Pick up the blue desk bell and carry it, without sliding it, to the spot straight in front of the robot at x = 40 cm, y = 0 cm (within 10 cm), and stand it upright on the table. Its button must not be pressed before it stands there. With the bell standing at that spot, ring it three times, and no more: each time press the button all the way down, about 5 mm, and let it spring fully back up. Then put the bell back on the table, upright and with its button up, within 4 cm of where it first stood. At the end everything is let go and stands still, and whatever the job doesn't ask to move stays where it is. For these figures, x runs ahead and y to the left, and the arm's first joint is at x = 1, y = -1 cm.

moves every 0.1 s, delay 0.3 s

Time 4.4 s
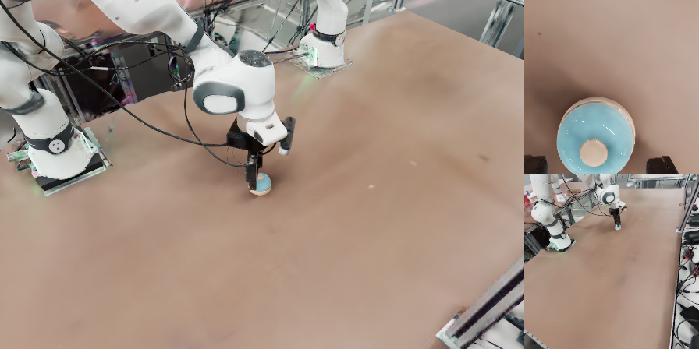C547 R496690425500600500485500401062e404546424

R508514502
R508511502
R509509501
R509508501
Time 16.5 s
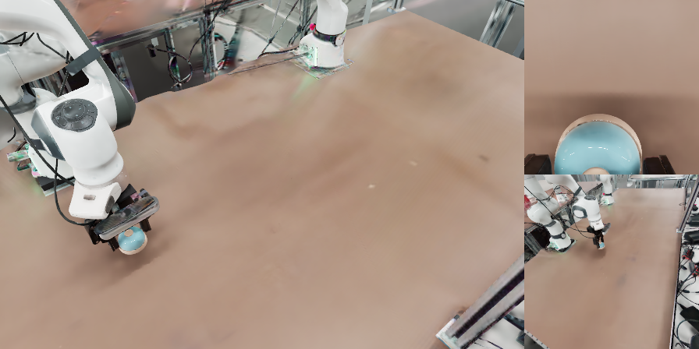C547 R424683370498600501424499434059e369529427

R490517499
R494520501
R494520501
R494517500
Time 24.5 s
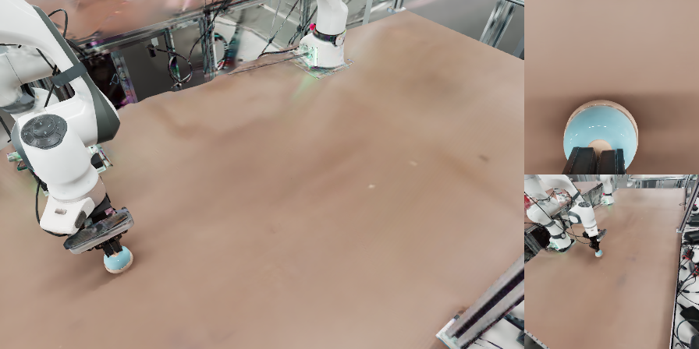C547 R414688365500600501419500442000e368530424

R499503500
R499503500
R498503501
R498503501
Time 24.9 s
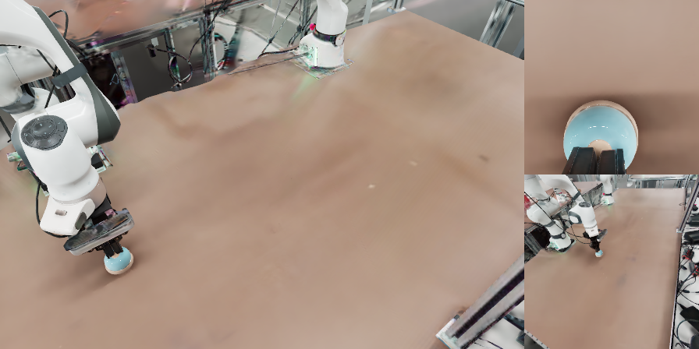C547 R414688365500600501419500442000e368530423

R498503501
R498503501
R498492501
R498482501
R498475501
R498469502
R497473503
R496479504
R496490506
R495498506
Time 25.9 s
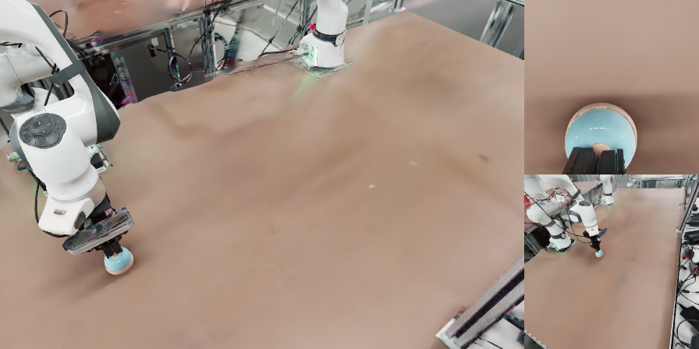C547 R415685364500600501419500442000e367529424

R495502507
R495503506
R496504505
R497504503
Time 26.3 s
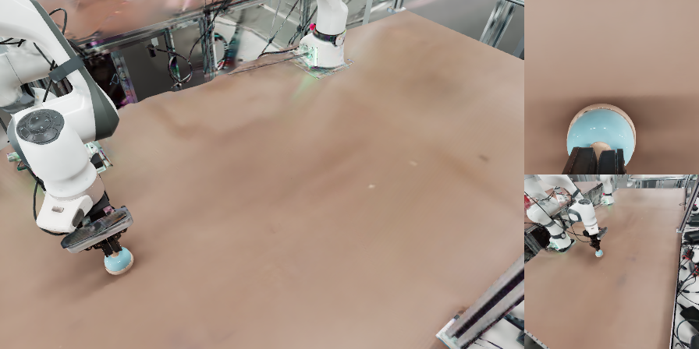C547 R415684363500600500419500442000e367529426

R498505502
R499505502
R499504502
R499502502
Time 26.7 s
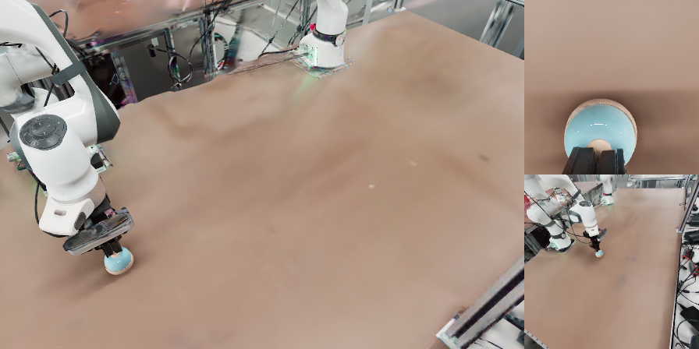C547 R414686364499600502419500442000e368530424

R498501502
R498501503
R498501503
R498501503
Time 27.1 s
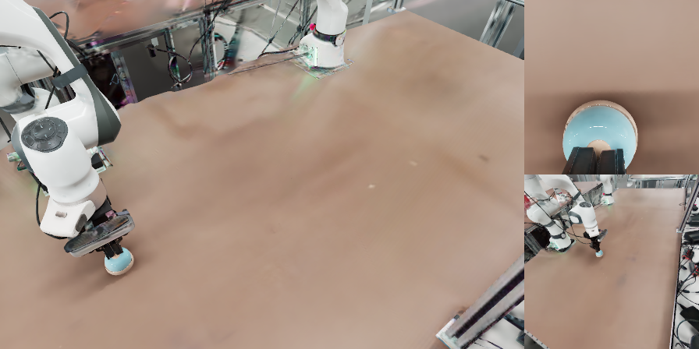C547 R414688364500600501419500442000e368530423

R498501503
R498501503
R498501503
R498501503
R498501503
R497501503
R497501503
R497501503
R497491503
R497482503
R497475503
R497469503
R497472504
R497477504
R497489505
R496497506
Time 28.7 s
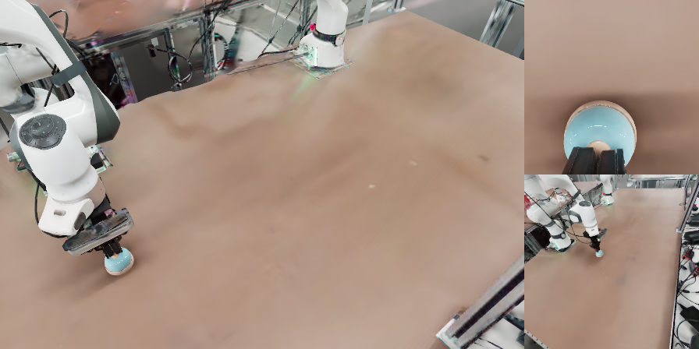C547 R414686364500600501419500442000e368530424

R496502506
R497502504
R498503502
R500503500
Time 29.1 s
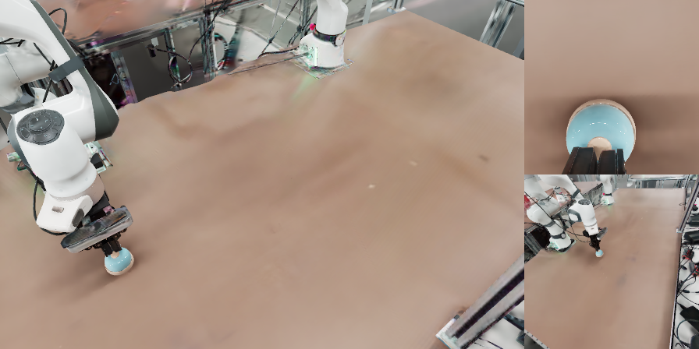C547 R414684364500600501419500442000e367529425

R500503500
R500503499
R500503499
hold
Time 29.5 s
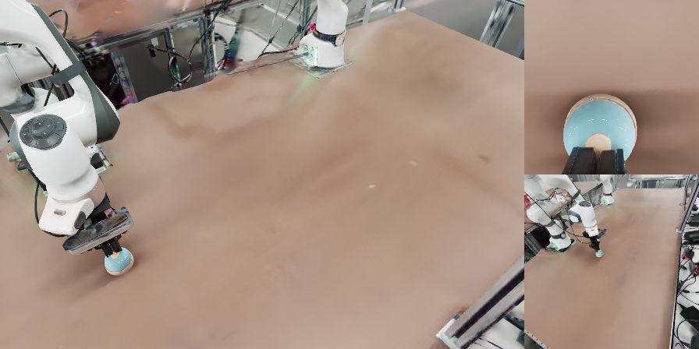C547 R413687365499600502419500442000e368530424

hold
hold
R499501501
R499501501
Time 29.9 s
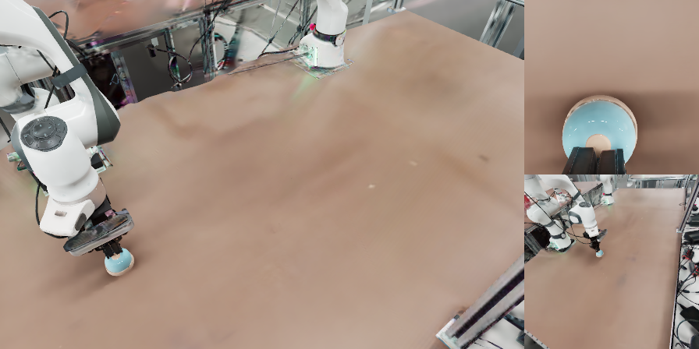C547 R414688364500600501419500442000e368530423

R499501502
R499501502
R499501502
R499501502
R499501502
R499501502
R499501502
R499501502
R499493502
R499486502
R499482502
R499479502
R499482502
R498486502
R498489503
R497489503
R497489503
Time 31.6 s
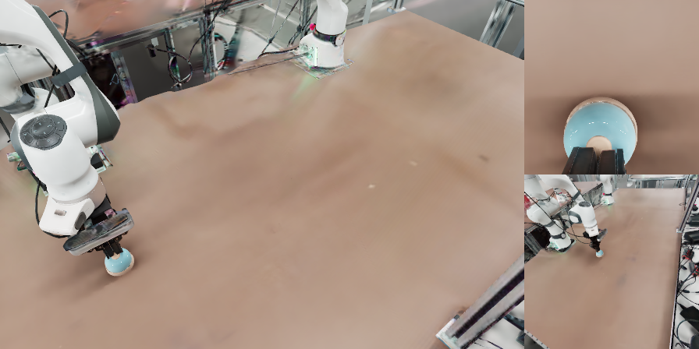C547 R414687364500600500419500442000e368530424

R497489503
R497489503
R498489503
R498489503
R499490502
R499492501
R499496501
hold
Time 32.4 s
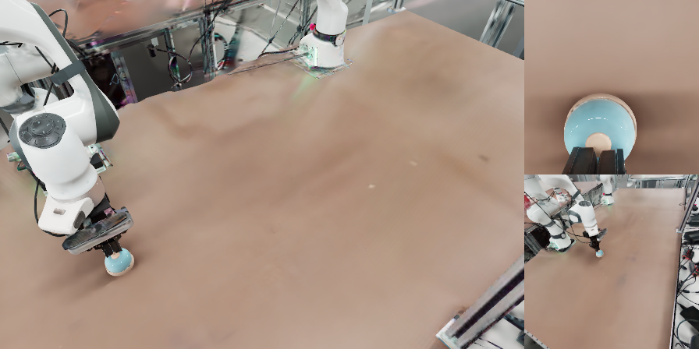C547 R414686364500600501419500442000e367529424

hold
R500502501
hold
hold
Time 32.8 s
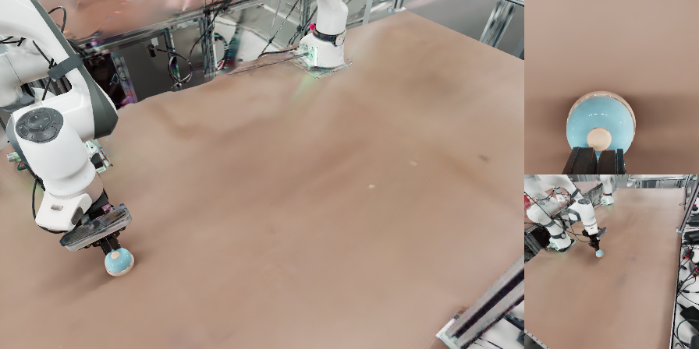C547 R414684365500600501419500442000e366529427

hold
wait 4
R501501499499500500540
R501501499499500500540
R501500498499500500540
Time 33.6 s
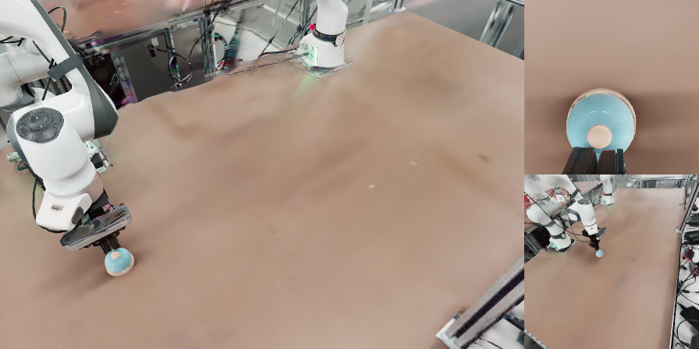C547 R413684365499600501419500441000e366529427

R500500498499500500540
R500500498499500500540
R501499498499501500540
R503504495500501500535
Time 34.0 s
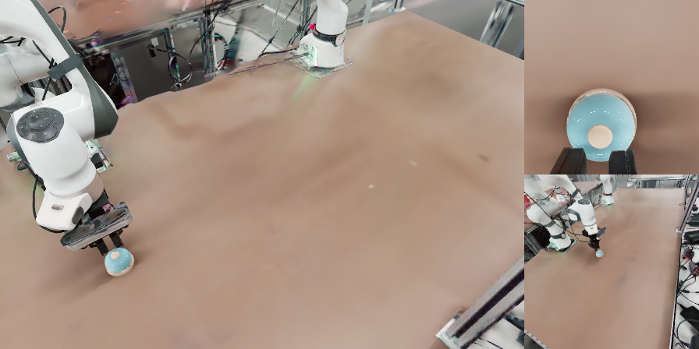C547 R413684365499600501419500441017e366529427

R505509492500501500529
R504517492500501500523
R504522493500501500516
R503524494501501500510
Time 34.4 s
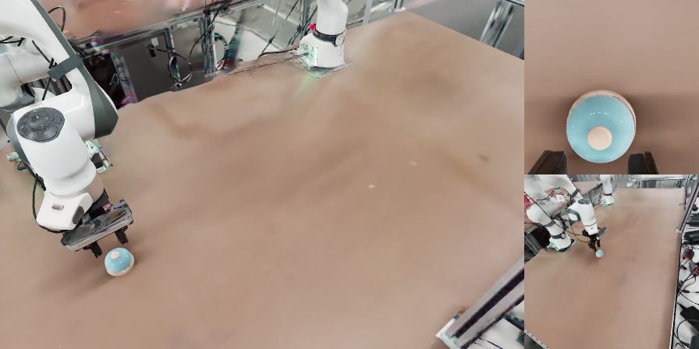C547 R414684365499600501419500441043e366529426

R503522494
R503519494
R503514494
R503513494
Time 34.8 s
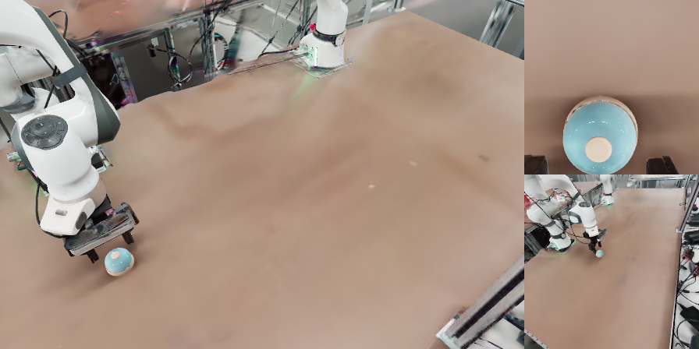C547 R414688364500600500419500441062e369530423

R503512494
R503512495
R502511495
R502509495
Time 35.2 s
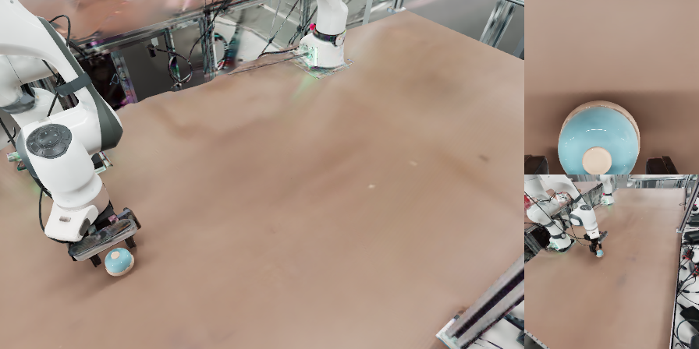C547 R414692364500600501419500441062e371532419

R502506495
R502504495
R502503495
R502503495
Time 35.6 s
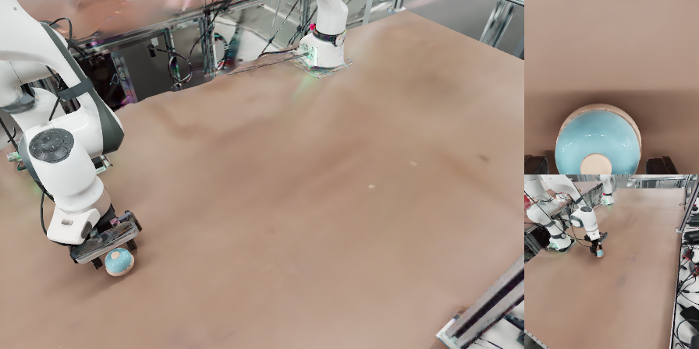C547 R414694364500600501419500441062e372532417

R502503496
R501503497
R500502499
hold
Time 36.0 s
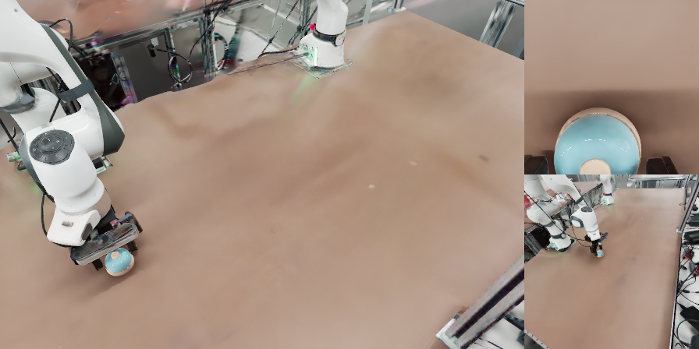C547 R415694363500600501419500441062e373533417

hold
hold
hold
hold
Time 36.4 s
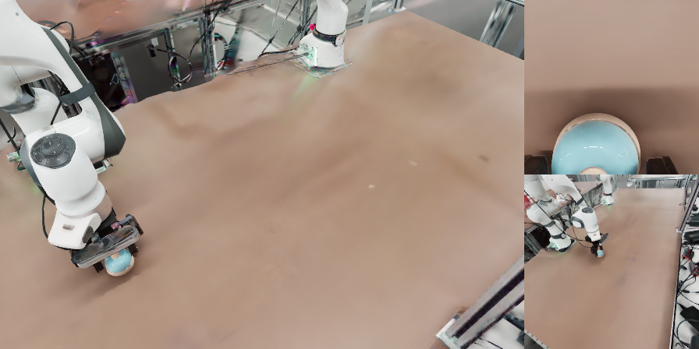C547 R415695363500600501419500441062e374533415

R501499501500500500460
R501498501500500500460
R500498501500500500460
R500498501500500500460
R500491501500500500460
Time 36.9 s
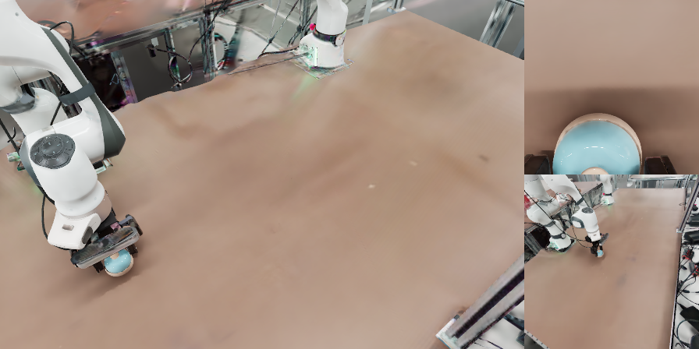C547 R415695363500600501419500442061e374533415

R500485501500500500460
R505469505500498500490
R509454510500497500490
R520456519500493501490
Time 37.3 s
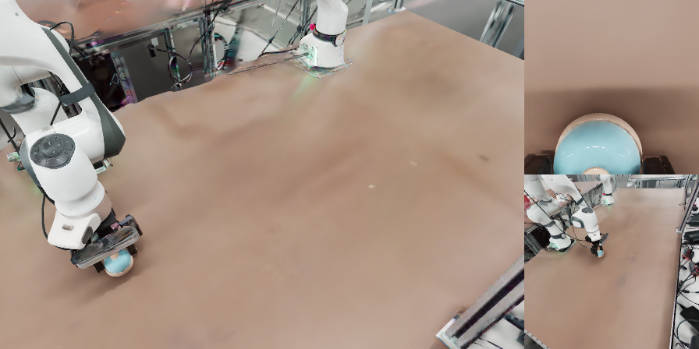C547 R415695362500600501419500442059e373533416

R529463527500489501490
R534474533501487501490
R535485536501487501490
R535492535501487501490
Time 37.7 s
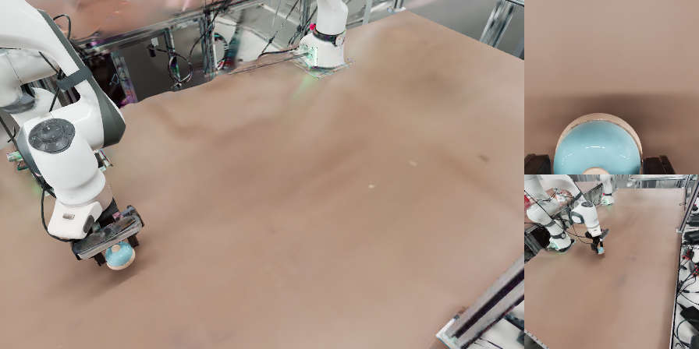C547 R419687364500600500421500438059e370531422

R535496533501488502490
R536496532501488502490
R538497531501488502490
R538499529501488502490
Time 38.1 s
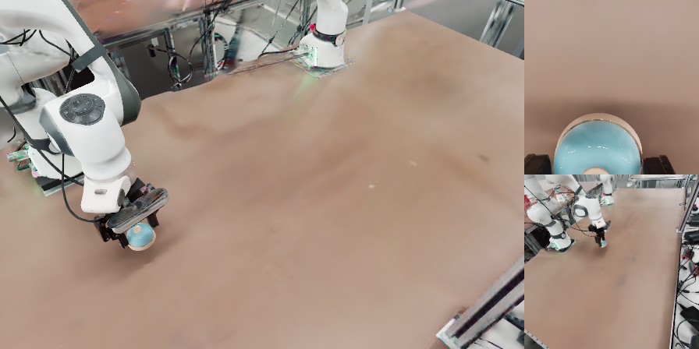C547 R430682373501600499431500428059e370529428

R539501529501488502490
R539502529501488503490
R539503528501489503490
R539503528501489503490
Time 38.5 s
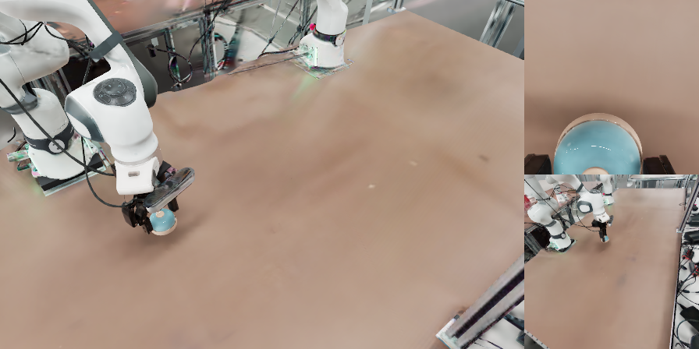C547 R440681382502600499440500420059e371529429

R539503527501489503490
R539503527501489503490
R539503527500490503490
R539503527500490503490
